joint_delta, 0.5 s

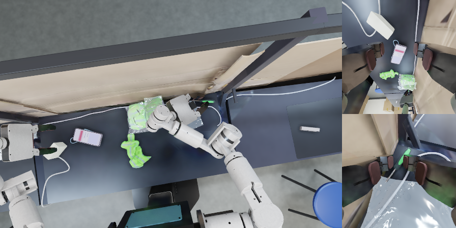R joints -41 99 38 -64 -13 122 104, 552 -346 19, 24 -69 -68, -95 -31 -2, 40. L joints -137 -57 103 -106 -69 133 -126, 466 493 184, -1 -21 -98, 99 -12 2, 102. Camera 398 -116 1446, 7 -2 -100, -17 -99 0

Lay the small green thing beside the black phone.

R498490500489503506500499 L500500500500500500500499
